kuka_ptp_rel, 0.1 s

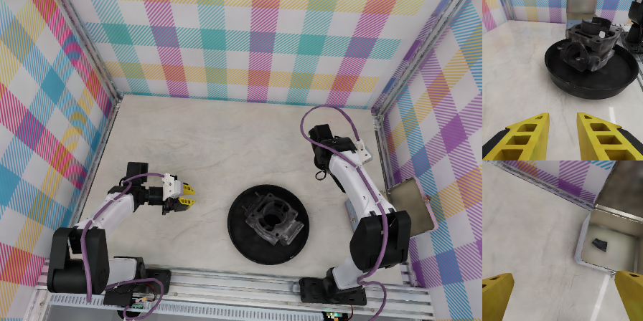R joints 13 96 81 -69 40 73, 338 -339 178, 22 -62 -76, -89 -44 10, 92. L joints 1 77 35 -22 68 63, 243 152 132, 16 -92 -35, -99 -17 1, 24. Camera -90 -10 1000, 48 1 -88, 5 -100 1

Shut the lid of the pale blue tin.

R: PTP_REL {A1 -2.58, A2 0.22, A3 0.24, A4 0.71, A5 0.11, A6 -1.24}
R: GRIP(93.0)
L: GRIP(23.9)
